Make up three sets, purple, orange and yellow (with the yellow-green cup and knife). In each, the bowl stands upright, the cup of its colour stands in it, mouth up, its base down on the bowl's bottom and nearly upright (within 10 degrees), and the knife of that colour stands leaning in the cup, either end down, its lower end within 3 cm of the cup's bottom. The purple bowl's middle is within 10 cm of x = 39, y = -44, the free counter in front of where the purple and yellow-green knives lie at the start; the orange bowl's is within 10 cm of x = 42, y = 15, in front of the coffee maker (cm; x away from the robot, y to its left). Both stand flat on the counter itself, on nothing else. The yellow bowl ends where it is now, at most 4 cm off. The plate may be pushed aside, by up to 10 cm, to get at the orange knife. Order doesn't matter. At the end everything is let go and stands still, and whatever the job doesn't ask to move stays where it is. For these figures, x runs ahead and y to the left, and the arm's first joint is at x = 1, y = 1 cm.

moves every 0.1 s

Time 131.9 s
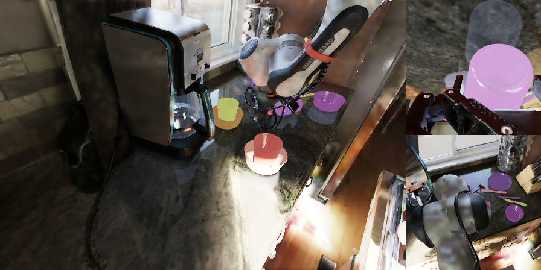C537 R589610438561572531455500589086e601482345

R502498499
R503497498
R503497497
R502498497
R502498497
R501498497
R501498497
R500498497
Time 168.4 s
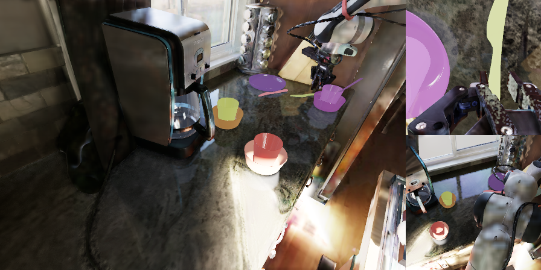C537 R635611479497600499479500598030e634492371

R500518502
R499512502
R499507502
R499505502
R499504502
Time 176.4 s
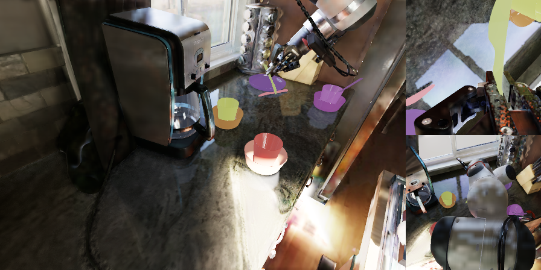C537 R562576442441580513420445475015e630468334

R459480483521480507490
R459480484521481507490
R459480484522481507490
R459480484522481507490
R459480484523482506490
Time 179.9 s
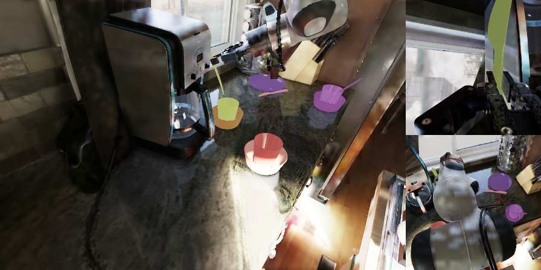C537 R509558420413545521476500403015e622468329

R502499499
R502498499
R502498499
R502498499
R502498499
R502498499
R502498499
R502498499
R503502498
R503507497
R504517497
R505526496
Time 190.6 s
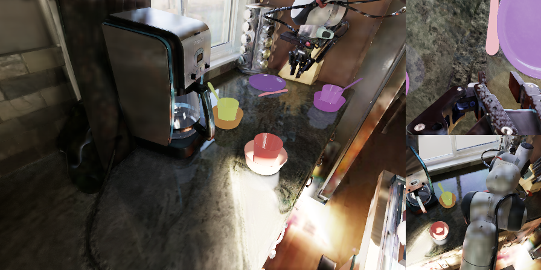C537 R611597490496600501460498592034e620498374

R506510506499502495500
R504510506499502496500
R503508504
R501504502
hold
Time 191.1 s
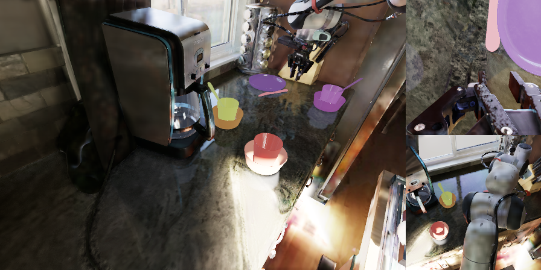C537 R612600491501600500462501592034e620501376

R500497500
R500497499
R500498498
R500499498
R500499497
R500499497
R500499497
R500499497
R500499497
R501504497
R501508497
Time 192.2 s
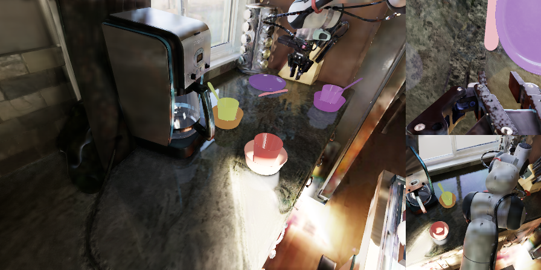C537 R612600491501600499462501592034e620501376

R502517498
R503525501
R502532504
R501538507
R497536508503499502500
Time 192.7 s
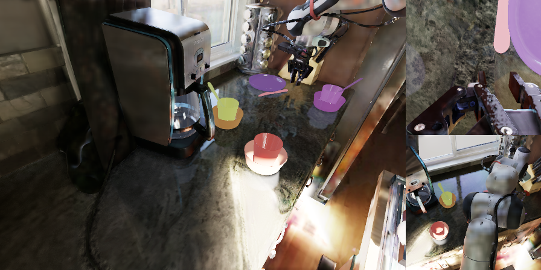C537 R614608490502600497462503593034e619503377

R493531507503499502500
R487522505503499503500
R483514503503499503500
R480508501503499503500
R479506500502500503500
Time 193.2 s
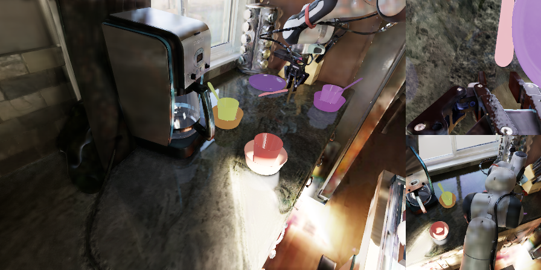C537 R611614489502600498461503592034e618505378

R479505499502500502500
R481505498502501502500
R484506499502501502500
R487506500503501502500
R491506501503501502500
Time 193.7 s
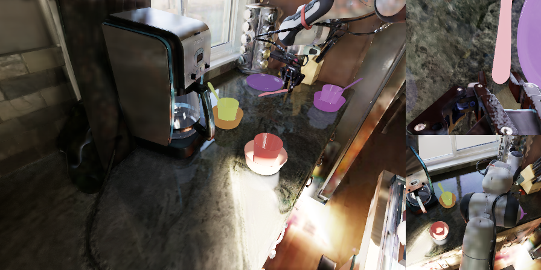C537 R606615488502600498461503592034e616505377

R493506501503501502500
R494505502502501502500
R494505501502501502500
R494505501502501502500
R494505501502501502500
R494505501502501502466
R494505501502501502466
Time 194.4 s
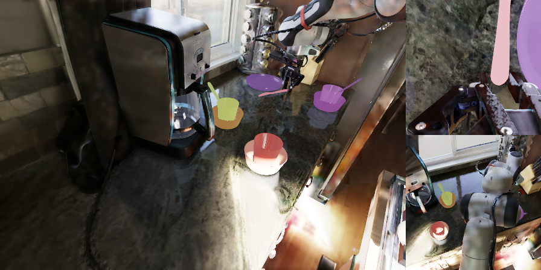C537 R606615488502600499461502592026e616505377

R495505500502501502469
R496505498501500502479
R497505498500500502479
R497505498500500501479
R497505498
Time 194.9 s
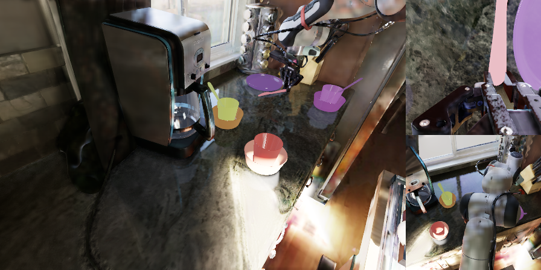C537 R605615489501600500462500592021e616504377

R497505498
R497505498
R497505498
R498504498
R500503499
R503498500
R506494501
R510486503
R515477505
R519468507
R521460508
R520458507
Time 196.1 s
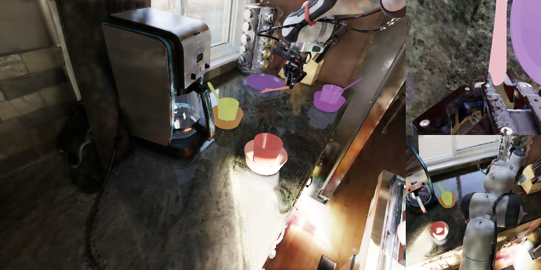C537 R609610490500600501463499593021e618503376

R518460507
R513470506499497500490
R510479505498497499490
R508487504498497499490
R507490504498497499490
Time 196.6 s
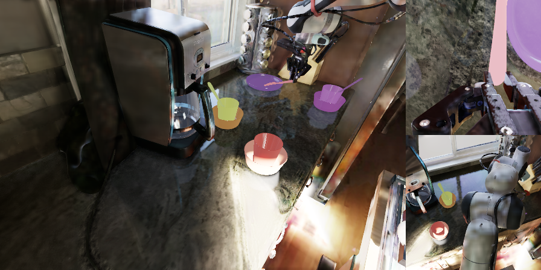C537 R611603490499600501463499593021e619500375

R507490505499497499490
R507490505
R507491505
R506494505
R504498504
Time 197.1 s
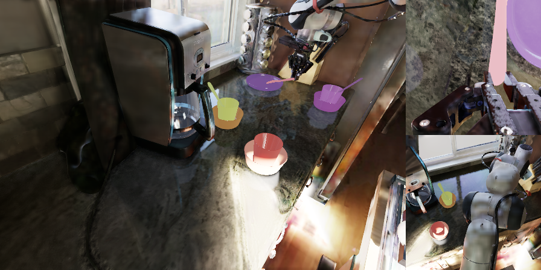C537 R612600491499600500461500592021e620500376

R502501502
R500503502
R500504501
R500503501
hold
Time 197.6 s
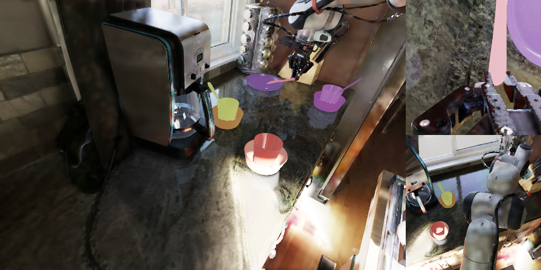C537 R613601491500600499461500592021e620501376

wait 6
R498498496
R496496493501500499490
R492493485502500498490
R490489477503500498490
R486484466504499497490
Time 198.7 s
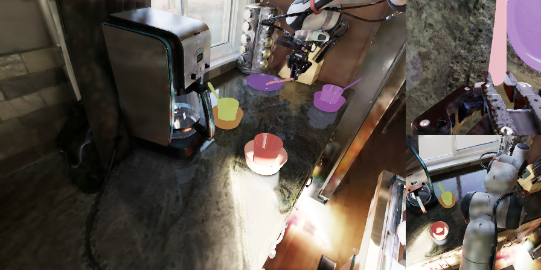C537 R610600490502600501459500591021e618499374

R484481457505499497490
R483478450506499496490
R483478446506499496490
R484478443506498497490
R485479443506498497490
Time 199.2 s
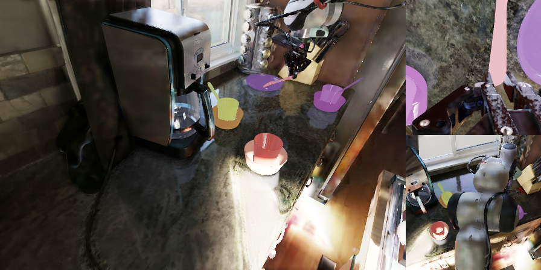C537 R603593478510599508456497590021e616487362

R486480443507498497490
R486480444507498497490
R484481444507498497490
R484481444507497497490
R483481445507497497490
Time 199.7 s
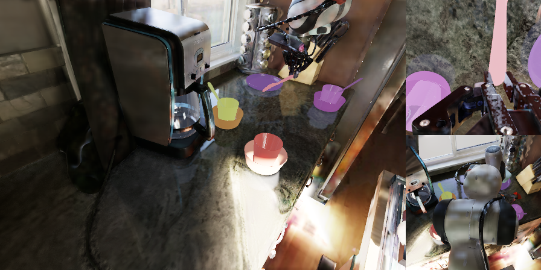C537 R597586463518597516452494587021e618476347

R483481446507497497490
R483481447507497497490
R483481447508496497490
R484481447508496497490
R483481447507496496490
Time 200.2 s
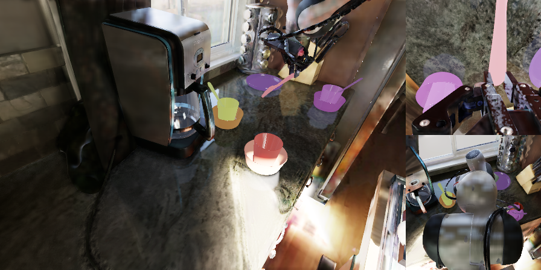C537 R591579448526593526447491584021e624469335

R483481446507496496490
R483481446506496495490
R484481446506496494490
R485481446506496494490
R486480447507496493490
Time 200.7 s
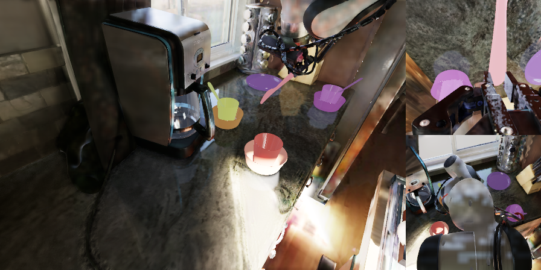C537 R583573433533587536441489580021e631466325

R487481448507496493490
R487481449507496492490
R488481450507496492490
R488481451507496491490
R488481452508496490490
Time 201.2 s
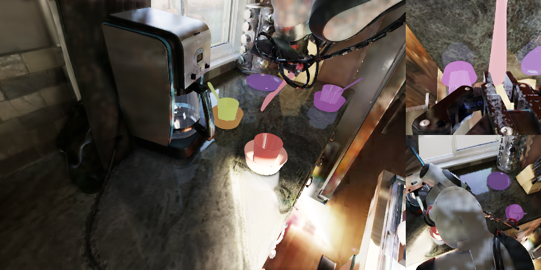C537 R576565417541579545436489576021e634465318

R488482453508495490490
R488482454508495490490
R488482454508495489490
R489482455508496489490
R488482456508496488490
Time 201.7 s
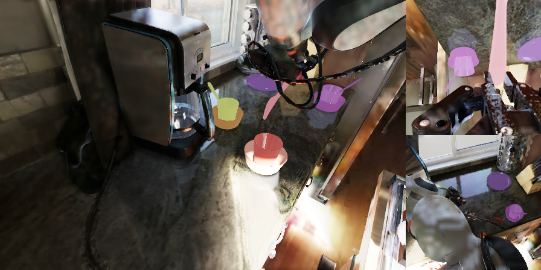C537 R570558402549567555431491572021e634464314

R487482457508496488490
R486481459508496488490
R485482463507496488490
R487488473505497491490
R488491478504498491490
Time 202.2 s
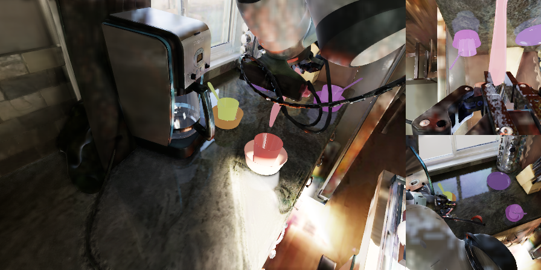C537 R565551388554554564426495567021e632464311

R490494482504499492490
R490494483503499492490
R490496484503499493490
R492497488502499495490
R493498490501499496490
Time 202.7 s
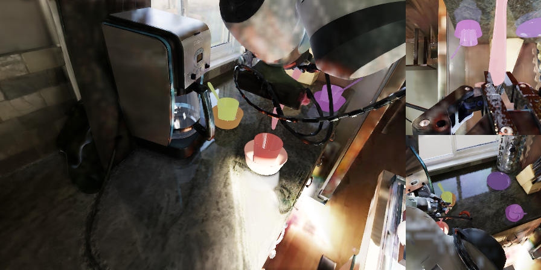C537 R563549382558547567425497566021e628465312

R494498490501499496490
R495497490501499496490
R494497489501499496490
R494498488502499496490
R494499490501499497490
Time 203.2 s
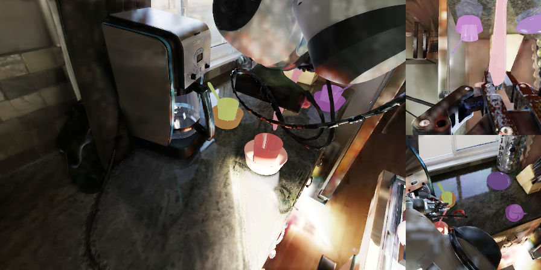C537 R562547380559544568425499566021e626465312

R495500492
R497501495
R498501496
R498501496
R498501496
R499501497
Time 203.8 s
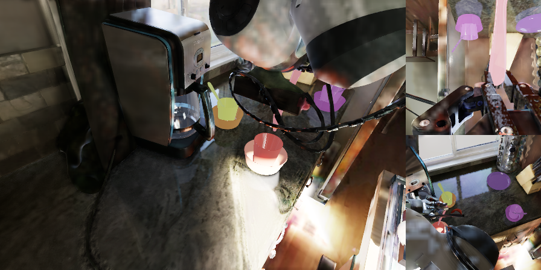C537 R561547379559543569424499565021e625465312

R499501497
hold
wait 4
R500505499
R500509499
R499518498
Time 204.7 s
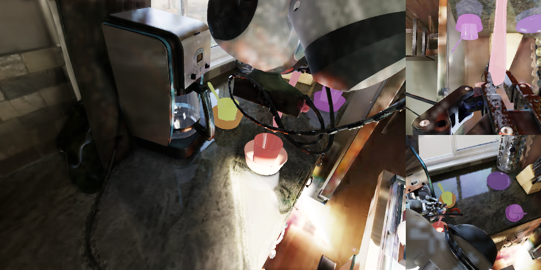C537 R561548378559542569424500565021e624466312

R499526498
R497536496
R496544495
R495547493
R496546493
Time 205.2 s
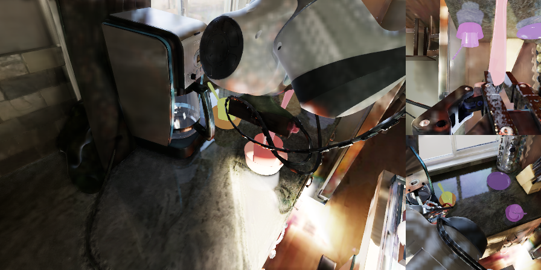C537 R559559377560541569425501566021e617467314

R497535494
R497530495
R497526495
R497523495
R498519496
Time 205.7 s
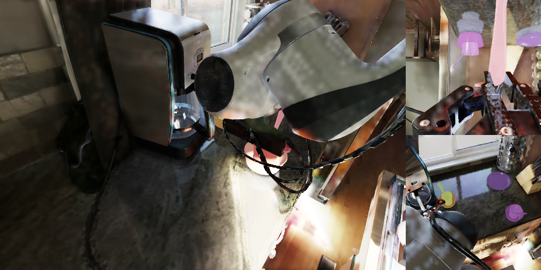C537 R558568375560541569425501566021e611469316

R498517497
R498516497
R498516497
R498516497
R498516498
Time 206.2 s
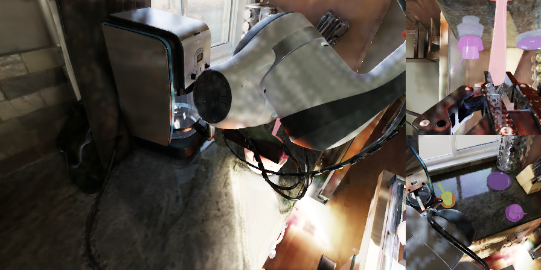C537 R558572374560541569425501566021e609470317

R498516498
R498513499
R499510499
R499507499
R498506499
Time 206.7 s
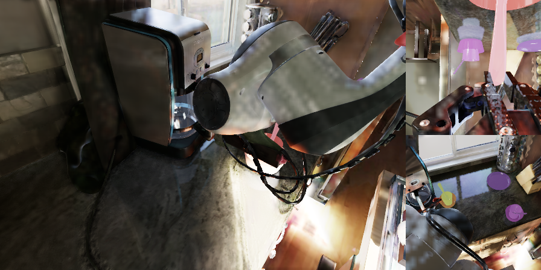C537 R558574374561541568425501566021e608471318

R498505499
R498505499
R500504500499500502528
R501503500500500501528
R502502500500500500528
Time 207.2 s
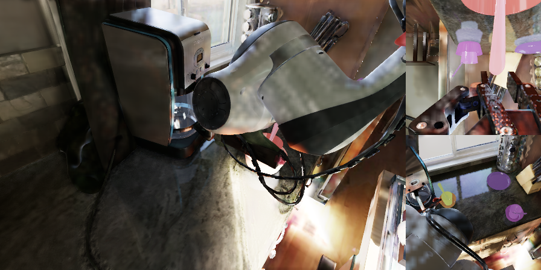C537 R556575374559542569424500565033e608471318

R503502500500500500519
R503501500500500500510
R502501500
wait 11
R499497498
R496495496
R492490491
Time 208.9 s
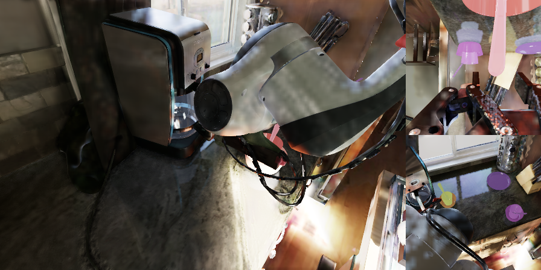C537 R557575374559542569424500565048e608471317

R487485485
R481477478499500500540
R479470474500501499540
R479463473500501498537
R480460474499501497529
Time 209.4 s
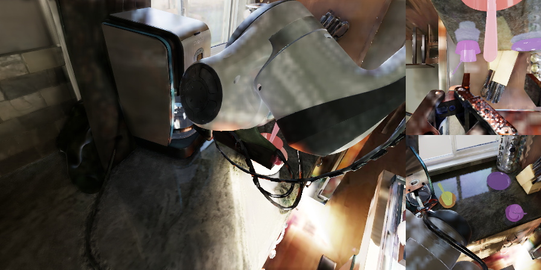C537 R551568367558543569424497565073e608470315

R482458476499501496520
R483456478498501496511
R485456480498501496500
R485455480498501496500
R487457481498501497500
